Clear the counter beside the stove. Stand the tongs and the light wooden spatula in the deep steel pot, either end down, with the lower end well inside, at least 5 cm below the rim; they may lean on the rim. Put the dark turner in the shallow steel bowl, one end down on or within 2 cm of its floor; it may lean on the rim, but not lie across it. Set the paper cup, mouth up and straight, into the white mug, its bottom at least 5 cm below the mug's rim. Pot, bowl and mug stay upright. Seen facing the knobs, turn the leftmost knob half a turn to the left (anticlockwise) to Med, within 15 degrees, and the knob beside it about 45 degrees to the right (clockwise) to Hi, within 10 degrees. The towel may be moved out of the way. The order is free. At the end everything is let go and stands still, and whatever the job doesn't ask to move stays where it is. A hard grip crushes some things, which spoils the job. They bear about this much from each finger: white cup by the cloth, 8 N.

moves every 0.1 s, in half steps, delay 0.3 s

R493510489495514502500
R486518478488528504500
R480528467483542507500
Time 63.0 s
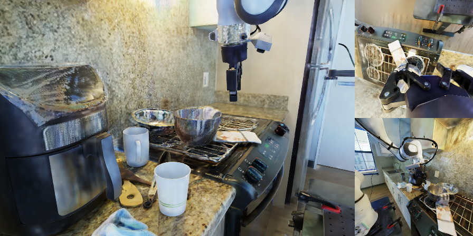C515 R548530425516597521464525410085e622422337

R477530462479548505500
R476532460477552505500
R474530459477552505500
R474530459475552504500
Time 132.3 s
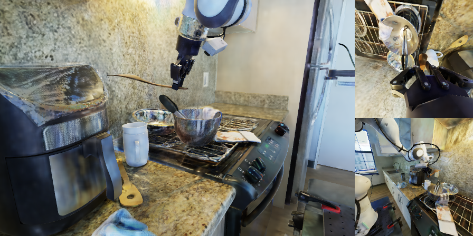C515 R501522438476592530457517412023e604425350

R531494598501486490490
R531496600502486488490
R530498602503486486490
R530500602503484486490
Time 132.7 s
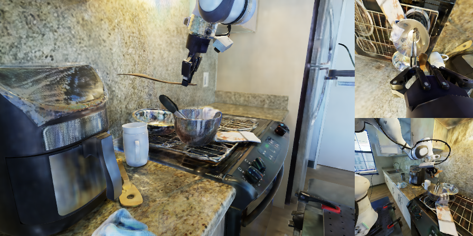C515 R509520449476593527461517409023e604425351

R529500604503484486490
R529502604501482485490
R527504603501480485490
R525506602501480485490
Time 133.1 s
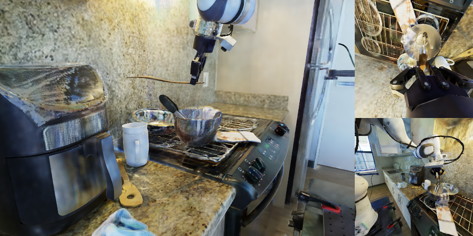C515 R517520461480595525468518407023e599427353

R524508602500478483490
R524510602498476482490
R521512603498474480490
R520516605497472480490
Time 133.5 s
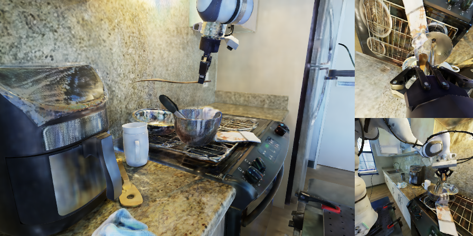C515 R525521473485596523476519405023e592430358

R518520606497468478490
R515526607495464477490
R512534606493460476490
R510542605492458474490
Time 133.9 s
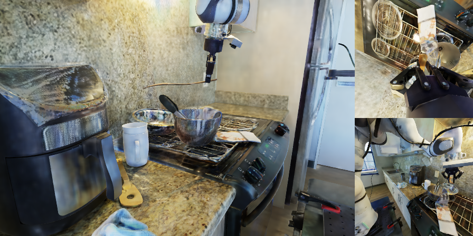C515 R534521485492598520488519403023e586435364

R505558599492458476490
R501570594492458476490
R480588569493468483490
R459602545495478490490
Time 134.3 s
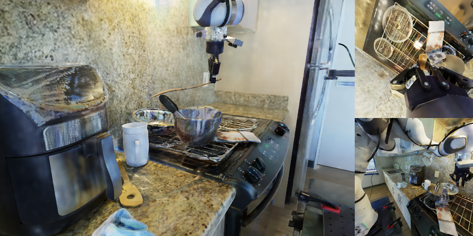C515 R540523498502599516507516402023e581444375

R443608524496484494490
R438602512498488499490
R447580513499490504490
R452570515500494506490
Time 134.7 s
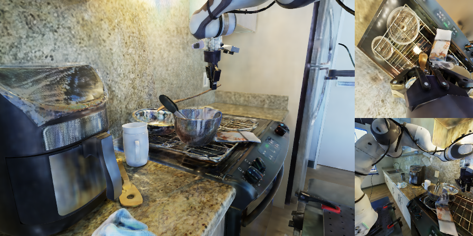C515 R542533505510598514520512403023e576454384

R456560516502496507490
R458558517504496508490
R458556517504496508490
R463548515502498507490
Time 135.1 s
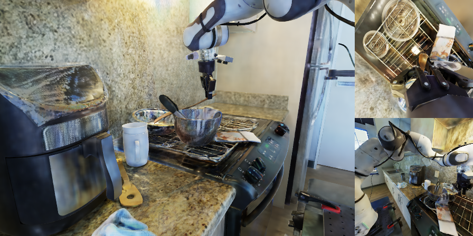C515 R537543504512598512523509403023e573459386

R466546513502498507490
R465542515502498507490
R465542515504498508490
R465542515504498508490
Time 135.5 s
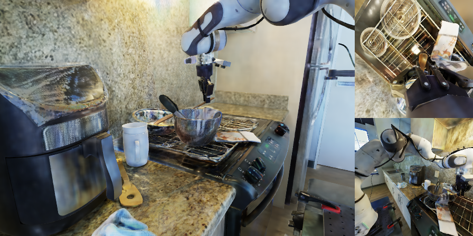C515 R535547504512598512524509403023e572461386

R468544514504498508490
R468544514502500507490
R470540513502500507523
R470534513502500507523
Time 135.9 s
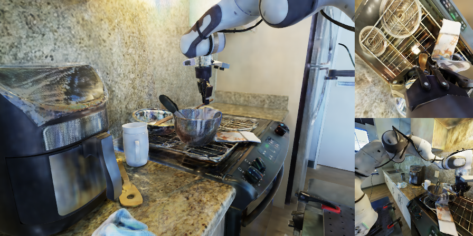C515 R534549504512598513524509403023e571462386

R472530513502498507523
R472530513502498507515
R474530514502498507506
R474530512502498507500
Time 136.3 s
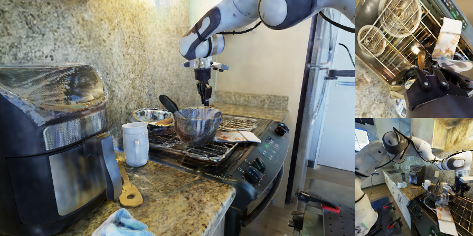C515 R534550504512598513524509403035e571463387

R479528512502498507500
R488520511
R495510509
R500500506
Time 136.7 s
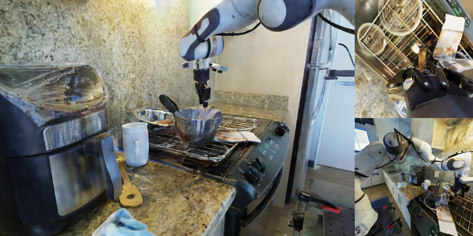C515 R531552505510599513524510403046e570464387

R499494502
R501494498
R499496496
R500498494
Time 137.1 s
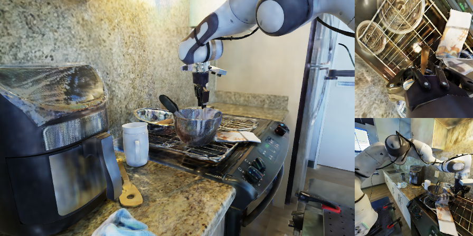C515 R530555506509599514524511404046e570466388

R502500494
R502498494
R502498494
R502498494
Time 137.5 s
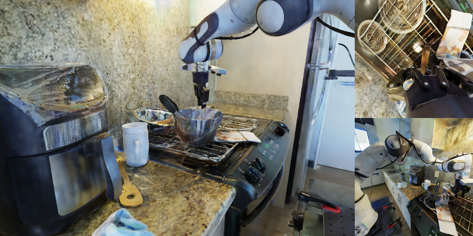C515 R530554507508599514525512404046e570466389

R502498494
R502498494
R502498494
R502498494
R502498494
R502498494
R502500494
R503500492
R502502494
R502500494
R501500496
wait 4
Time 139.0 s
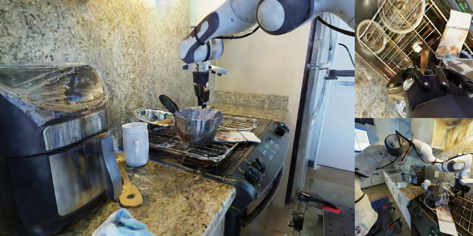C515 R530554506508599514524511404046e570466388

hold
R499474497
R498450495
R493432483
R489422471499500502500
R484436450499498504460
R480454431495498507460
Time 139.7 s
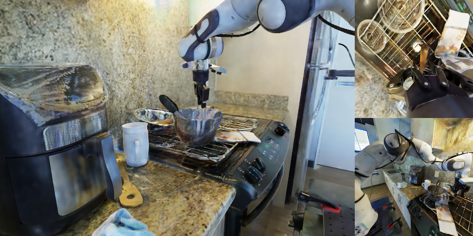C515 R530553505508599513524511404046e570465388

R479472416495498507460
R476480411495498509468
R474482410496498511478
R472482416499500515487
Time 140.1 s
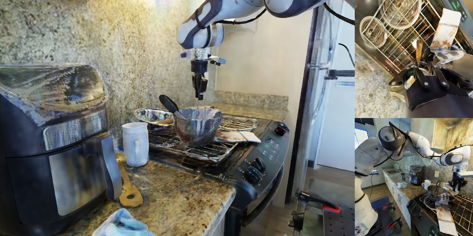C515 R525542498503599511526510404028e572457383

R470484417501500515500
R467486418500502517500
R463488417500502517500
R462490421500504519500
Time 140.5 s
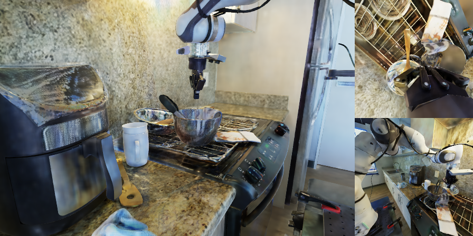C515 R521540486500600507528507404001e574450376

R460492422500504519499
R461492425500506519499
R460494427500506519499
R459496428502506520499
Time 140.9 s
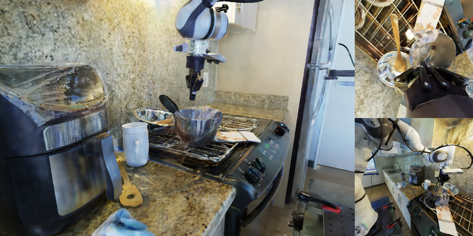C515 R515539470492600503530506405001e578441368

R459498430502506520499
R458500432502506520499
R457504434500506519499
R459506437499506521499
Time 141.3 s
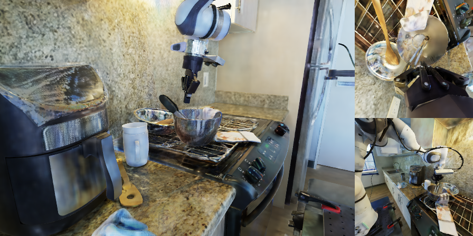C515 R508539456485599500532505405001e582436362

R459508441499506521499
R459510443500506519499
R460514446500504519499
R457516447500502519499
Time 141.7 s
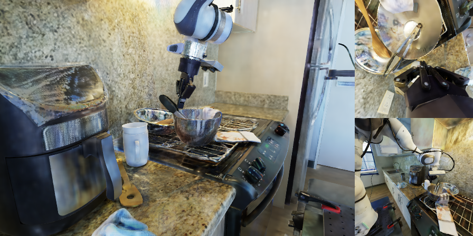C515 R502542442477597496532504405001e585433358

R458520449499502521499
R457522453499502521499
R458524456500502519499
R458526458500502519499
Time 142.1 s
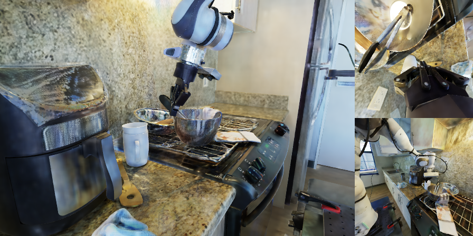C515 R495545429470595492533502405001e587432356

R458528458500502519499
R457530459500502519499
R458536464500502519499
R457540466500504517499
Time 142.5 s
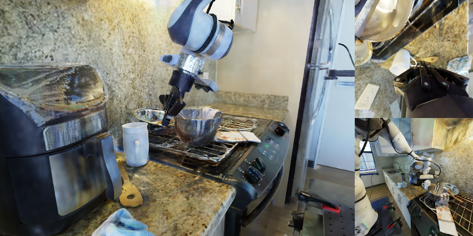C515 R489551417462592487534501406001e586432354

R456546470500504517499
R455550471499504515499
R454552473499504515499
R453554477499504515499
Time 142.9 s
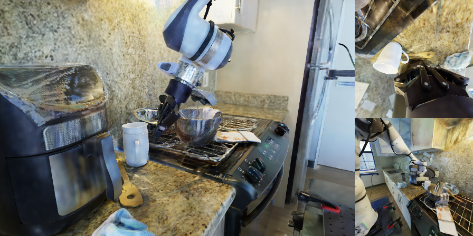C515 R484555406455588482536500407001e585432353

R453556477498504516499
R451556476498504516499
R451558476498504516499
R450556478499504515499
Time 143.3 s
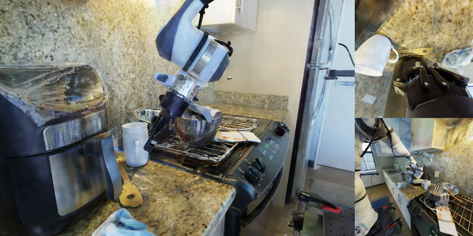C515 R478562392448582478538499407001e581434352

R458542500500506511499
R456538506501506509499
R454534511501506509499
R454532511500506511499
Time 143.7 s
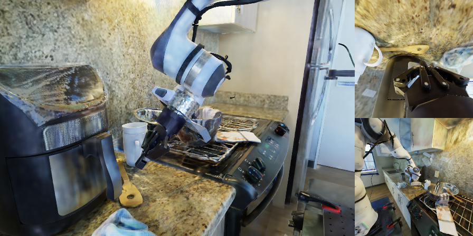C515 R474569381442577473540498408001e576437352

R458530517501508509499
R461528520502508507499
R462526523502508507499
R464522523500506506499
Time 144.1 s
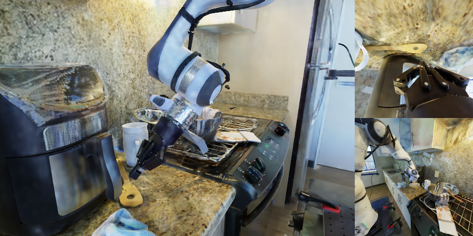C515 R471573376439574472540498408001e573439352

R466522524501506504499
R466520524501506504499
R466520524500506506499
R464520523500506506499
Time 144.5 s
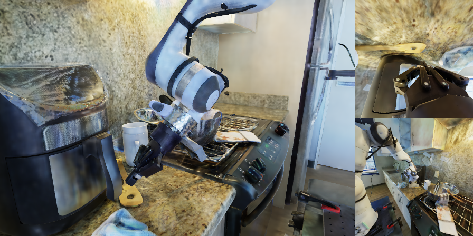C515 R469575373438573472540499408001e571440352

R467518527501506504499
R469516529501506504499
R472512532501506504499
R473510535501506504499
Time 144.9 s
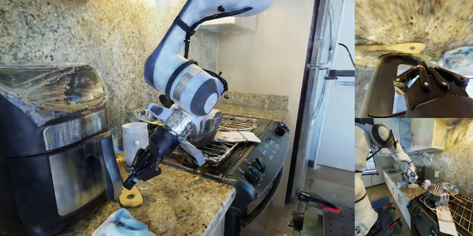C515 R468577371437572471540499408001e570441353

R473510535501506503499
R473510535501506503499
R478510533501506503499
R484510526
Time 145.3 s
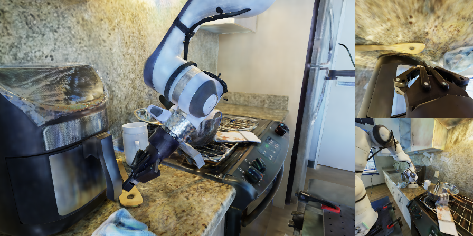C515 R468577371436571471540499408001e569442353

R492506516
R497502508
hold
R503494497
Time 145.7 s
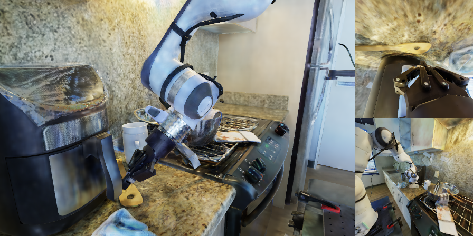C515 R465578374435571473538499407001e567444354

R504496495
R504496495
R504496495
R504496495
R504496495
R506496496
R505496498
R505496498
R506496500
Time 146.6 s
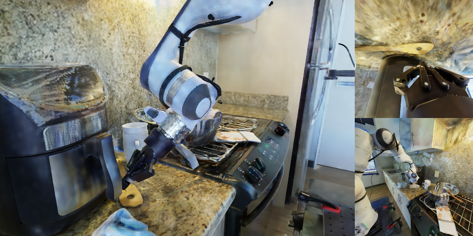C515 R464579375434571473537500407001e567445354

R506496500
R506498500
R504500499
hold
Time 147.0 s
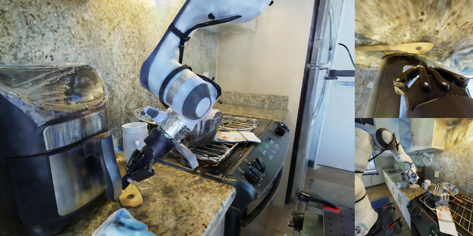C515 R464579375434570473538500407001e567444354

hold
hold
hold
hold
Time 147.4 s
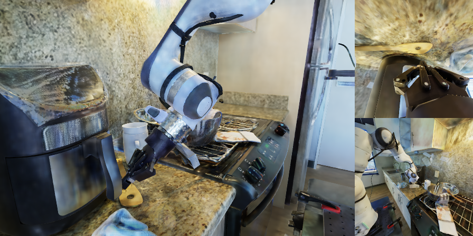C515 R465578375434571473537500407001e567444354

R488518498
R475538491
R470550489
R463560491
R461558497
R461552503
R464542506
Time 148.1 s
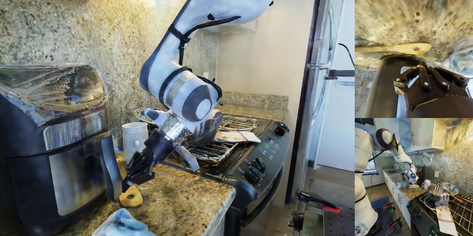C515 R464580373434571473537499407001e566445354

R468534508
R474526508
R478522507
R488520509501500498499
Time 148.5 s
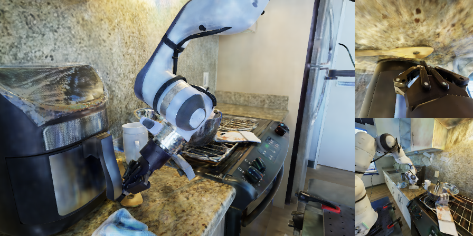C515 R461586371435571473538499407001e562449354

R499518510501502496499
R509518512502502494499
R518518510503504492499
R524516515504504489499
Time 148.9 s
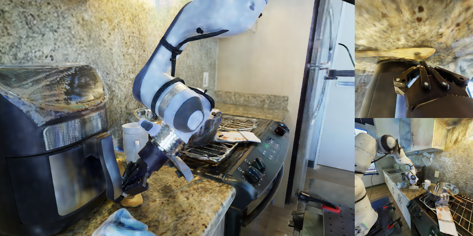C515 R461587372435571473537499407001e561450354

R527514520503504486499
R515508529503504484499
R507510534503504484499
R497510539503506484499
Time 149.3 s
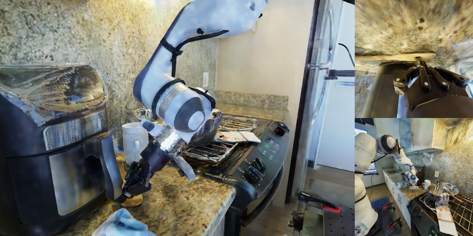C515 R463588374436573476536501407001e561450354

R487510542503506486499
R480510546501510485499
R475512546502512484499
R475516548502514484499
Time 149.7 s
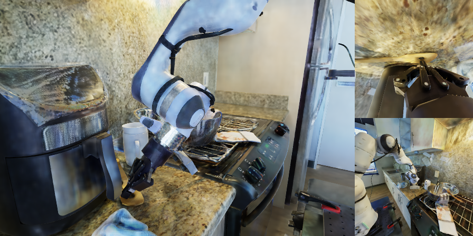C515 R464588378440577479534501406001e561449354

R475520548504514482499
R476524549504516482499
R480524552505518480499
R494526540503518480499
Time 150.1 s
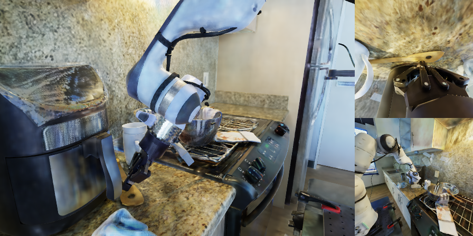C515 R463586384444581483529500404001e561450353

R509526529503520480499
R523524512503516480499
R535524502502510482499
R549522492503508480499
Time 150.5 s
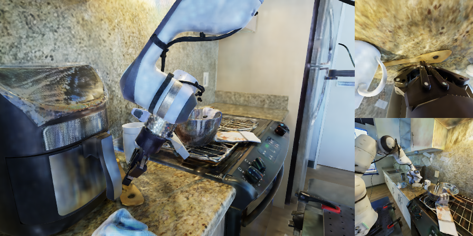C515 R463586391451586490521500402001e559451351

R560518487503506480499
R570512487501506479499
R580512484502504477499
R586512484502504477499
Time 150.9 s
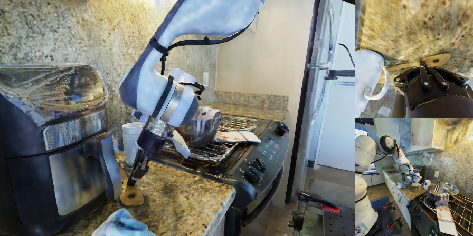C515 R466588392457590494515500401001e559451348

R586508486501506479499
R583504487500506481499
R581500488500506481499
R577498491500504483499
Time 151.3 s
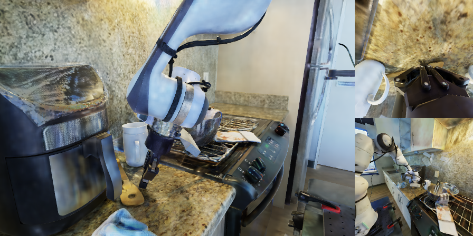C515 R475589391464593496513501401001e560449345

R575500491500504483499
R565500489499504485499
R557498488498504487499
R534488487499502491499
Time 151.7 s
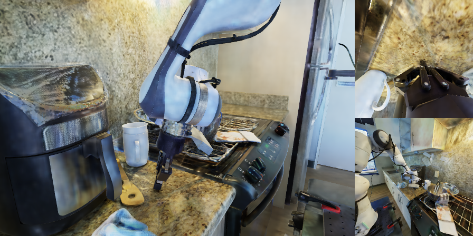C515 R487590390473596498510501401001e563445342

R517480487498500493499
R496456501498504493540
R479434512496508492540
R476440521494522487540
